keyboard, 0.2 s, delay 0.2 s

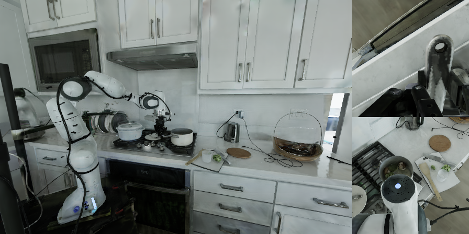R -120 312 920, 0 100 1, -69 0 73, 26. Camera 473, 0 17 99, 100 0 0

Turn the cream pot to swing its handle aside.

> d27 r1 s13 q7 x26
